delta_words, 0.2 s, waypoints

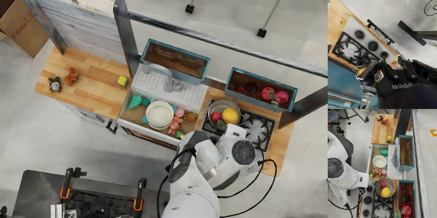R 183 1151 102, -5 99 11, -92 0 -40, 48. Camera 1267, -1 97 22, 100 1 0

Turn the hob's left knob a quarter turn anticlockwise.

R left 9 up 30 near 34 tipaway 0 close 1
